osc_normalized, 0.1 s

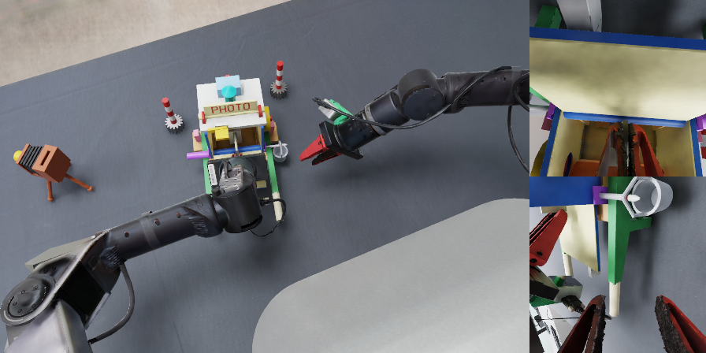R 433 -139 124, 14 69 -71, -17 -69 -71, 32. L 511 -10 100, 67 -21 -71, 26 96 -4, 3. Camera 169 79 783, 37 -16 -91, -40 -92 0

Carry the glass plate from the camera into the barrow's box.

[0.000, 0.000, 0.000, 0.000, 0.000, 0.000, 0.32, 0.011, -0.005, 0.000, 0.000, -0.004, -0.017, 1.00]
